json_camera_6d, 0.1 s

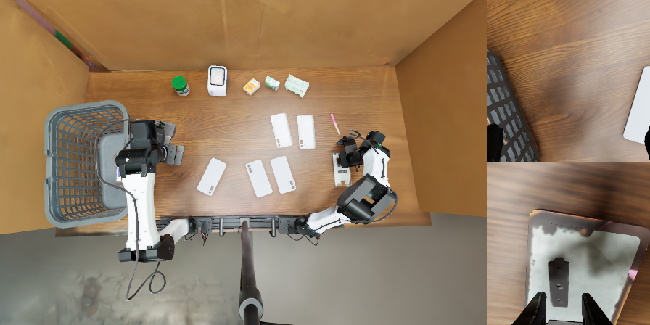R 462 -6 993, -2 13 99, 98 -17 4, 24. L -279 -50 772, -8 -18 98, 96 25 12, 95. Camera 1019, 0 -15 -99
{"right": {"position": [0.462, -0.006, 0.993], "rotation": [-0.172, -0.978, 0.122, 0.985, -0.169, 0.038], "gripper": 0.024}, "left": {"position": [-0.279, -0.050, 0.772], "rotation": [0.272, -0.950, -0.151, 0.959, 0.255, 0.122], "gripper": 0.095}}

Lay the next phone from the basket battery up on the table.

{"right": {"position": [0.462, -0.007, 0.993], "rotation": [-0.172, -0.978, 0.121, 0.985, -0.169, 0.038], "gripper": 0.024}, "left": {"position": [-0.322, -0.072, 0.727], "rotation": [0.266, -0.935, -0.234, 0.957, 0.228, 0.180], "gripper": 0.095}}
